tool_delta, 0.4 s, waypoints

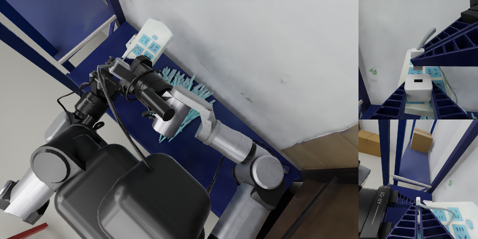R -182 727 328, -65 38 66, 59 -30 75, 7. L -168 784 348, 61 -7 79, 79 0 -61, 40. Camera 1126, 0 98 19, 100 0 0

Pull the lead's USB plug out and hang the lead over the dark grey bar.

R503500498500500499493 L502500500500500500460
